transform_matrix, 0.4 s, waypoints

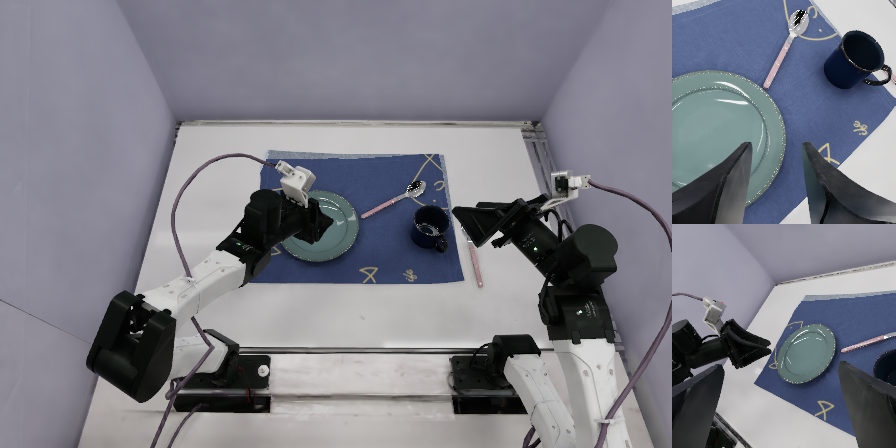R 219 -192 355, 83 55 4, 48 -67 -57, 95. L 308 89 179, 69 -64 -34, -58 -77 27, 40. Camera -178 53 960, 51 0 -86, 0 -100 0
right matrix: 0.287 0.476 0.831 0.219 -0.488 -0.674 0.555 -0.192 0.824 -0.565 0.039 0.355; gripper: 0.095
left matrix: 0.432 -0.584 0.687 0.308 -0.010 -0.765 -0.644 0.089 0.902 0.271 -0.337 0.179; gripper: 0.040

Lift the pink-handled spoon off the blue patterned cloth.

left matrix: 0.360 -0.805 0.472 0.398 -0.412 -0.591 -0.694 -0.014 0.837 0.055 -0.544 0.093
